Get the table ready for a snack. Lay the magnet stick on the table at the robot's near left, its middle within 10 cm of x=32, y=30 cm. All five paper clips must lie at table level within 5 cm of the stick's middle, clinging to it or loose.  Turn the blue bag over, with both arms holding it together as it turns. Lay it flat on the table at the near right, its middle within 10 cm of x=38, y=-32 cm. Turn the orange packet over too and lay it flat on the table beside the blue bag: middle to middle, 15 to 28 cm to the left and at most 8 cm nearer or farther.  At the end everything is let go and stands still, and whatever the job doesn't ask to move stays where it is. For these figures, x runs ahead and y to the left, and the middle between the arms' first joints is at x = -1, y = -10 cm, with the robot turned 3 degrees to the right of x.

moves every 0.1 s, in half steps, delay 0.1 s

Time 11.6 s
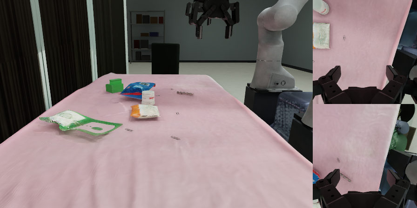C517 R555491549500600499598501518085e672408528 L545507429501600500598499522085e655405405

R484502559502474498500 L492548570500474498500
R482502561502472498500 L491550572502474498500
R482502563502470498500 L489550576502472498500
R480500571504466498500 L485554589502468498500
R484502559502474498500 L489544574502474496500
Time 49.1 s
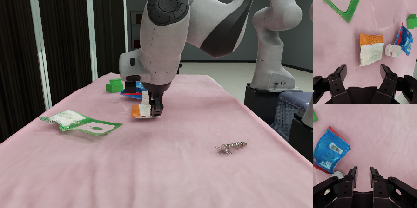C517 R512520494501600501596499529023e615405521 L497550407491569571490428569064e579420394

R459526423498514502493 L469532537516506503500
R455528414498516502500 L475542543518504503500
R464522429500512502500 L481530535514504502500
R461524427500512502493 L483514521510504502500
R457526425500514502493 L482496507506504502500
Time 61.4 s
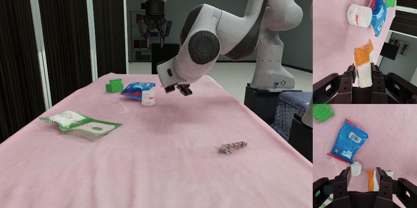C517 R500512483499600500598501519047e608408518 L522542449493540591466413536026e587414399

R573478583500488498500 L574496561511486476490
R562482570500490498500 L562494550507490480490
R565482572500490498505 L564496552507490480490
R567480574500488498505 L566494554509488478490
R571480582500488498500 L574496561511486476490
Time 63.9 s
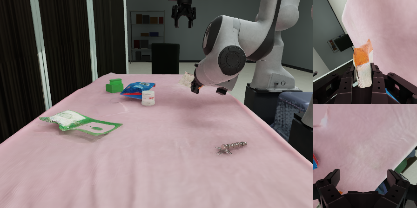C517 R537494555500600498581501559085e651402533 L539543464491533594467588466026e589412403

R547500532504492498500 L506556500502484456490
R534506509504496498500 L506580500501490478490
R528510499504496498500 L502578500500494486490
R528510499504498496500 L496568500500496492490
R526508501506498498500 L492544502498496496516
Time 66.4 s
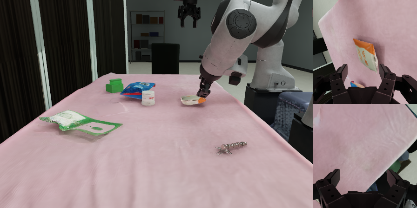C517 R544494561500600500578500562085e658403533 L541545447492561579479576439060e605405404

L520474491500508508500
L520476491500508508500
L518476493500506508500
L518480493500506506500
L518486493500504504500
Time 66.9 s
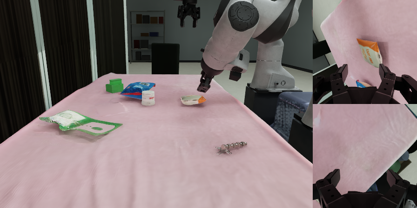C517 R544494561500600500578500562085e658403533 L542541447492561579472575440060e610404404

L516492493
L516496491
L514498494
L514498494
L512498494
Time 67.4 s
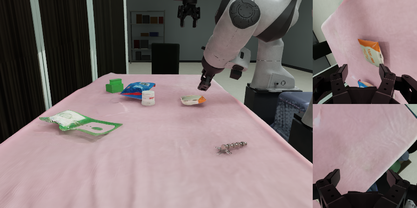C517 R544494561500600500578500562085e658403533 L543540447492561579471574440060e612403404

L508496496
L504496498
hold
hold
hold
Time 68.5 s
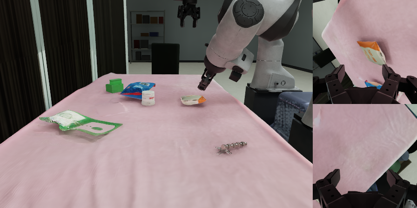C517 R544494561500600500578500562085e658403533 L544540446492561579447565445075e614403404

L498502500488596626506
L498502500489600632500
L498502500487602635500
L498502500487604637500
L475506519482578613500
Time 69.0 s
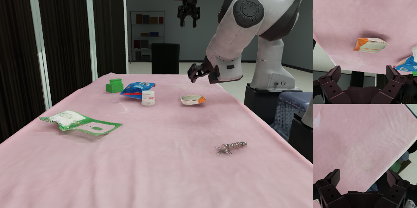C517 R544494561500600500578500562085e658403533 L545540446492560579401501489085e614403404

L449508536479552589500
L443510542480526561500
L432512556480512545500
L424518561477504539500
L430520552481500531500
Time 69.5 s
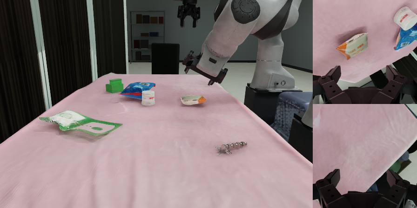C517 R544494561500600500578500562085e658403533 L538539450483562576413454518085e613403406

L426526555479500531500
L420528557479498533500
L430530548481498529500
L426532555479498529500
L422532557477498531500
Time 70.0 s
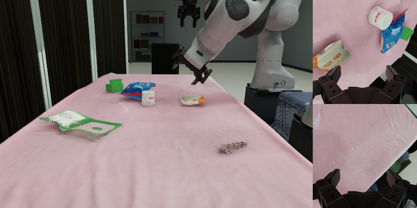C517 R544494561500600500578500562085e658403533 L524539460467564569426437524085e608405410

L430532552479498527500
L428532559479498527500
L424534561477498529500
L434534552479498525500
L432538556479498525500
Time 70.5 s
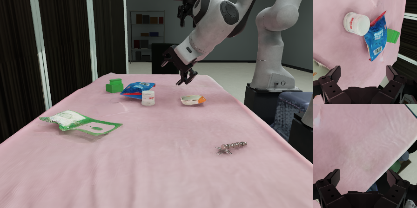C517 R544494561500600500578500562085e658403533 L513540467454562563440426530085e601408413

L426542559479498525500
L432542552479496523500
L434556552483498519500
L442566550484498513500
L448570546488498508500
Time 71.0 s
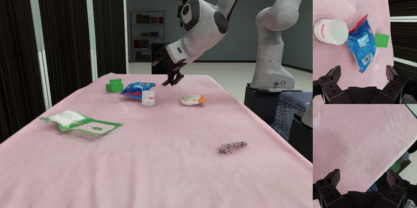C517 R544494561500600500578500562085e658403533 L501542476443558558454419536085e592413418

L459564537490498504500
L467560535494498502500
L473554531
L477550529
L481546529e473534541
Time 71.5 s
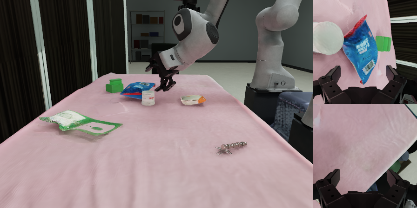C517 R544494561500600500578500562085e658403533 L494549481440557556458418539085e584419423

L485544527498498498500e477532541
L489542526
L491540526502496498500
L489540524
L491538522
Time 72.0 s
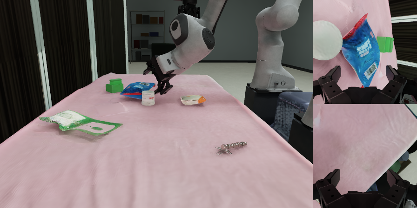C517 R544494561500600500578500562085e658403533 L492552483439556556459417539085e582421426

L493534518
L497528518
L499526516
L501524516
L501524516
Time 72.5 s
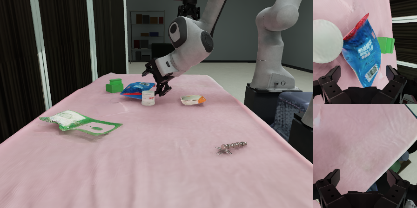C517 R544494561500600500578500562085e658403533 L491554483439556556459417538085e581423427

L500522514
L500516508
L498510502
L498502496
L500498494
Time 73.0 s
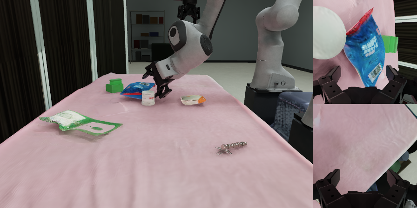C517 R544494561500600500578500562085e658403533 L491557486439557556458418537085e579425429

L502496496
L502496498
L502496500
L502496500
L504496500
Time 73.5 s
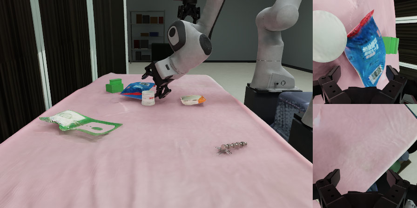C517 R544494561500600500578500562085e658403533 L491557485439557555457418538085e579425429

L504496500
L504496500
L504496500
L504496500
L504496500
L504496500
L504496500
L504498500
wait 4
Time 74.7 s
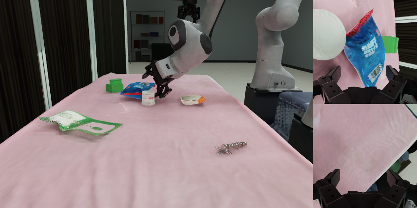C517 R544494561500600500578500562085e658403533 L491557485439557555457418538085e580425429

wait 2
R494504486484494505500 L488500510
R487508474470488509500 L477502519
R481512465458484513500 L467502529
R477514461454482514500 L459506535
R472514457455480516500 L459514533
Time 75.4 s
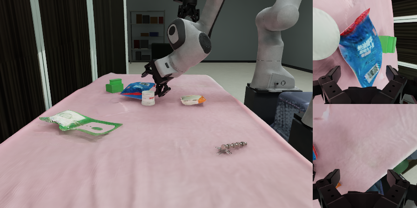C517 R542494558495599486575513565085e658403535 L490555487439556555458417538085e580425430

R470516455455478516500 L465522529
R468516453454478514500 L479528517e487528530
R468516453454478514500 L492530504e495520530
R466516455454478514500 L500528498500500496483
R468514455454478512500 L506526494500500496483
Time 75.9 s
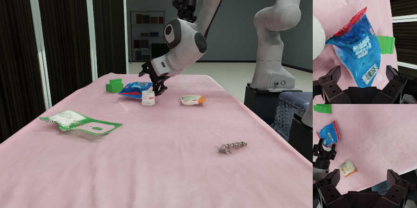C517 R539497551487589456563542565085e654404540 L487555489439557555458418539083e579427431

R468510457454476512500 L508524492502500498472
R468508457454476512500 L510524488502500498481
R467508459454474512500 L506520494502500500460
R465508459454474512500 L502514498504500500460
R465510459454474512500 L498504502504500500460
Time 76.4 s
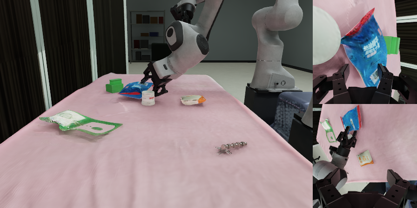C517 R535499542485569429549567555085e644403543 L489558487439558554457419539050e579427432

R463512461456474512500 L496498504504500500460e511500520
R465514465462474509500 L496470504504502502462e522486511
R465516469466476509500 L496440508506504504464
R467516473470478507500 L498420508508508504466
R471516473470478507500 L504404504510510504469
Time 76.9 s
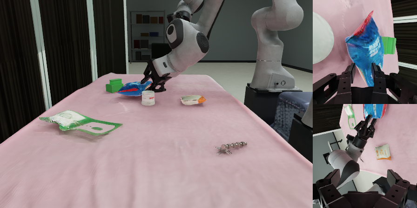C517 R531500536488545412536585539085e623404539 L488554488439557555459418539030e581425432

R473514475470478507500 L510396496510512506470
R475514477470478507500 L516400491510512504470
R475516473468478507500 L531408479512516504470
R477516467468478507500 L549416470512522504490
R477518467468478507500 L559424468514524504490
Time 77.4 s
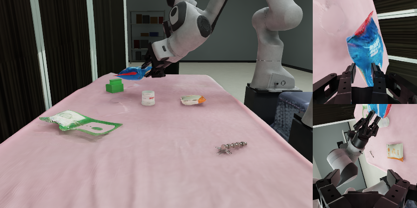C517 R528501531493527404526593525085e604410535 L490537487441552562465415539030e589417427

R477518463468478507500 L571430464516526503490
R477518461466478507500 L579432461516528501490
R479518461466478507500 L581436463516530501490
R478520457464478507500 L585436463516530501490
R478522453464478507500 L587436463516530501490
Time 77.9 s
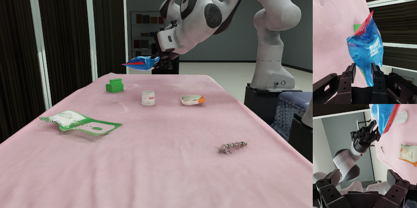C517 R525504524501509400518598509085e590418535 L500527480450546573475411539030e600409417

R478522451464478507500 L587438465516528501490
R478526443464476507500 L591438467516530501490
R478526439464476509500 L591440471516530501490
R478526441464478509500 L589444475516528501490
R482520457472482505500 L567456484514520500490
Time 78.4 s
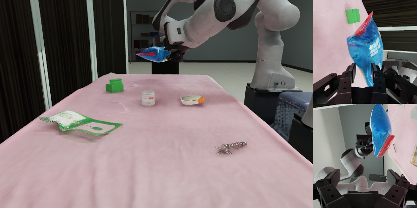C517 R522509514509490401511599491085e579429535 L514518473462540584485408537029e611404409

R485518465474482505500 L562462490512518498490
R487512470478484503500 L556466494510516498490
R489508472478484503500 L552470496510516498490
R489506474480486503500 L544472494510514496490
R491506476482486503500 L538474495510512496490
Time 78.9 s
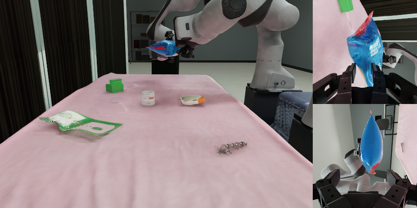C517 R519512507515479403508598480085e573437535 L524513471470535589491406534029e619402405

R493504480484488501500 L532478495508510496490
R495504482484488501500 L530480495508510496490
R495502484486488500500 L530480497508510496490
R495502484486488500500 L528480497508510496490
R495502484486488500500 L526482497506508496490
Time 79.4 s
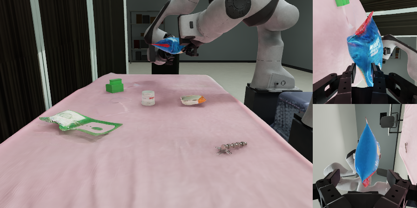C517 R518514504518474405506597475085e570441535 L528511471474532591493405532029e623401403

R498500488488490500500 L520484497506508496490
R498498492490490498500 L514486498504506494490
R500496496490490498500 L510488498504506494490
R500494498492492498500 L508490498504504494490
R500494498492492498500 L508490498504504494490
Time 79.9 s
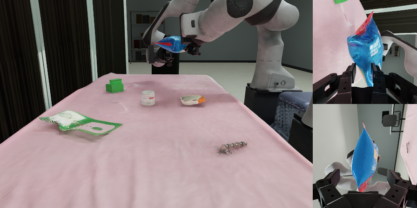C517 R518515502519473406506596473085e569443535 L530510470475532591494405531029e624401402

R500496498492492498500 L508490498504504494490
R500498496494492498500 L506492498504502496490
R500502496496494498500 L504494500
L502498500
hold
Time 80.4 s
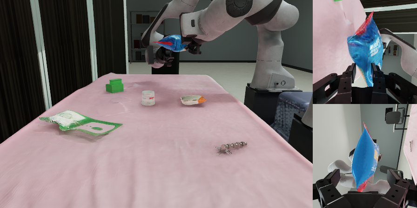C517 R518514502522469408506595470085e568445535 L531508470477531592493405530029e625401402

hold
R500496502
R500496502
R500496502
hold
R500496500
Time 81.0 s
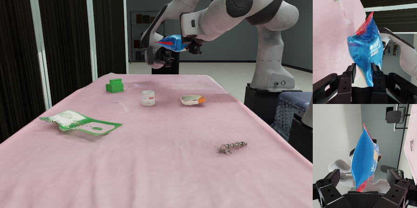C517 R518515502523469408507595469085e568446535 L531508470477531592492405530029e625401402

R502496498
R502496498
R502496498
R502496498
hold
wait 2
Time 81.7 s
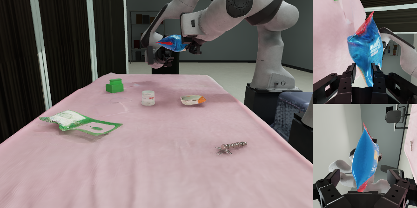C517 R517514502523469408507595470085e568445535 L531508470477531592492405530028e625401402

hold
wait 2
R511498470492500496500
R518492441486500494500
R516492441486500494500
R516484433488502496500
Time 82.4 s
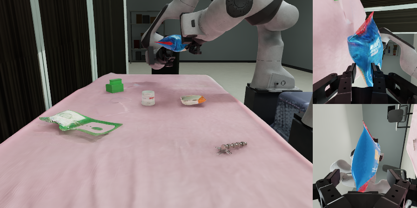C517 R519514499523466409509594467085e568445534 L531508470477531592492405530028e625401402

R512478436492504498500
R512472434496504500500
R512468430
R508474440502506502487
R504482452502506502487
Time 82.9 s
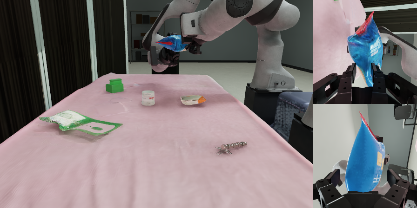C517 R523510487524460411512592462083e569442530 L531508470477531592492405530028e625401402

R499490472502506500474
R496496486502508500483
R494496490500506500460
R496494490498504500460 L502502504
R498494490498504500460 L502502506
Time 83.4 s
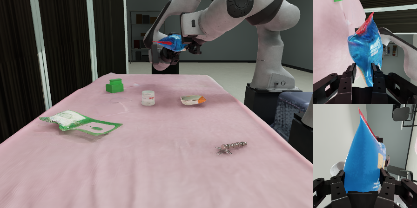C517 R523509483523462410511592463053e571439528 L531508469476530592492405529028e625401401

R498494490498502500460 L502502506
R498494490498502502460 L502502506
R496494490 L502502508
R498492490 L502502508
R498494490 L502502508
R498494490 L504502508
R498494490500502496490 L504502508500502494490
R498494490502502490490 L504500508502502488490
R498494490505500480490 L504498508505502476490
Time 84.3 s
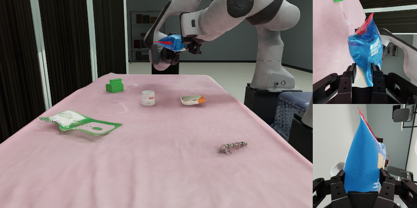C517 R523509483521462410512592463053e572438528 L530508469476530592492405529028e625401401

R498494492507500470490 L504496508507504468490
R498494492509500460490 L504494510511504458490
R496494492510500454490 L502494510512504450490
R496496494512502450490 L500494510514506445490
R496498494514502447490 L500494512514506441490
